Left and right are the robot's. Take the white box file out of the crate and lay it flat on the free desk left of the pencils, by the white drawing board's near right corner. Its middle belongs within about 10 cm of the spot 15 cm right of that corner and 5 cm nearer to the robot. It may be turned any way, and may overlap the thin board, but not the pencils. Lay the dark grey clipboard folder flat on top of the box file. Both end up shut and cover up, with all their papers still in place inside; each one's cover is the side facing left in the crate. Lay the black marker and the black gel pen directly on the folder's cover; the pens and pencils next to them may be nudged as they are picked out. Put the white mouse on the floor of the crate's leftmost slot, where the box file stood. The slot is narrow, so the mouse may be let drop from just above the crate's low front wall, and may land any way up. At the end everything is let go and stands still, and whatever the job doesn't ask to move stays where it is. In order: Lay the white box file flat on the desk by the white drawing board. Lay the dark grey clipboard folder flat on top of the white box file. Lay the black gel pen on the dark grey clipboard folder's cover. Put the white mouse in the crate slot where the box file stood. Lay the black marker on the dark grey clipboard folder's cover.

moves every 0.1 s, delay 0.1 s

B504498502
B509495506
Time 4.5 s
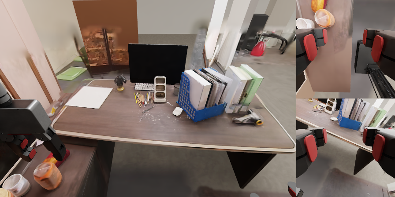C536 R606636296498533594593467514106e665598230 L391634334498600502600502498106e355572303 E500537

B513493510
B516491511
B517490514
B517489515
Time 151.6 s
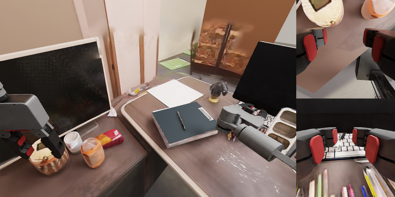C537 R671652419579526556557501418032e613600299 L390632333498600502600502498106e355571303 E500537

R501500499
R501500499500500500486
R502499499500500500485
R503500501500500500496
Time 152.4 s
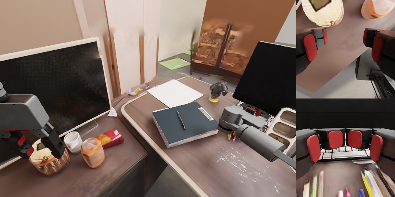C537 R674653419579526555557500418001e614601299 L390632333498600502600502498106e355571303 E500537

R503503503
R501504502
R500504501
R500504500
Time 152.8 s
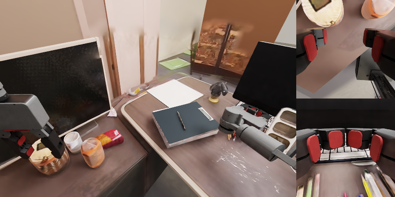C537 R676654420579526555557500418001e613600299 L390632333498600502600502498106e355571303 E500537

R499504500
R499503500
R498502499
R496501497
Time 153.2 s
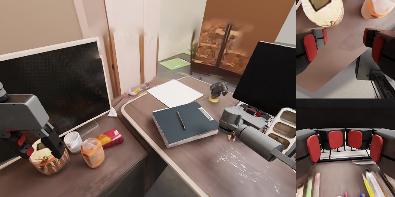C537 R675655420579526555557500418001e612600299 L390632333498600502600502498106e355571303 E500537

R494501495
R495501496
R495501496
R495501496
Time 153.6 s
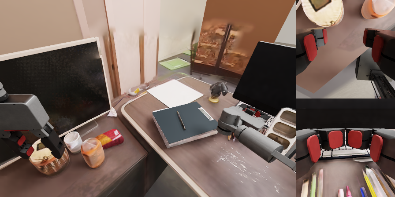C537 R673654419579526556557501418001e613601299 L390632333498600502600502498106e355571303 E500537

R495501496
R496501496
R497501496
R497500497
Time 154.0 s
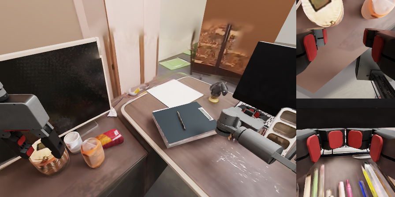C537 R671655417579526556557501418001e613602298 L390632333498600502600502498106e355571303 E500537

R497500497
R497501498
R498501498
R498500498
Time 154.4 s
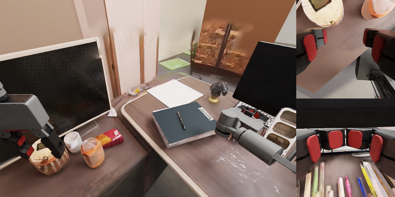C537 R670655416579526555557501418001e613603298 L390632333498600502600502498106e355571303 E500537

R498500498
R498501498
R498501499
R498501499
